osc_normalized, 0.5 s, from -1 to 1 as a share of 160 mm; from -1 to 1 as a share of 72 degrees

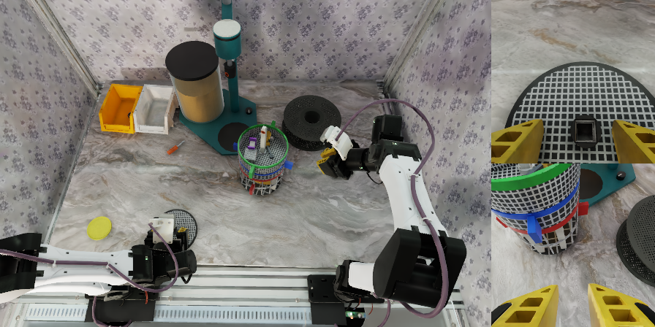R 314 -246 174, 39 62 -68, 85 -53 0, 22. L 153 192 17, 77 3 -64, 1 -100 -3, 53. Camera -84 -49 877, 48 2 -88, 1 -100 -2

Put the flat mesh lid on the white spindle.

[0.000, 0.000, 0.000, 0.000, 0.000, 0.000, 0.52, 0.003, 0.002, -0.001, 0.004, -0.002, -0.001, -0.16]
